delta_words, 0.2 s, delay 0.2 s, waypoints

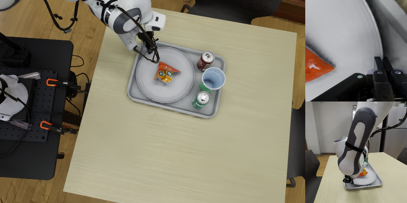R -7 958 435, 14 97 -22, -52 26 81, 3. Camera 985, 1 98 20, 100 -1 0

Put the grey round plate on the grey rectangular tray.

R right 2 down 1 away 1 tipaway 0 close 3
